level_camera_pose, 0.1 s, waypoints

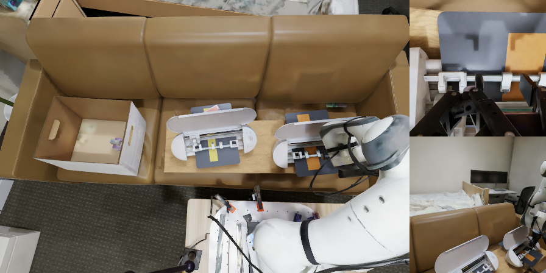R 548 1080 185, -2 100 5, -99 -2 -10, 50. Camera 1242, -4 96 26, 100 4 0
R637770296498600505401498490050

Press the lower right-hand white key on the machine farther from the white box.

R641763297500600501400500491050
